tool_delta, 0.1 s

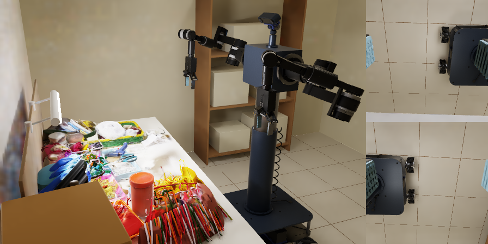R 46 587 2284, -3 100 -2, -40 0 92, 84. L 376 594 1497, 3 100 1, -34 0 94, 84. Base. Camera 872, 0 34 94, 100 0 0

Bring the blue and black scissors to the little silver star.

R500500500500500500500 B509496500
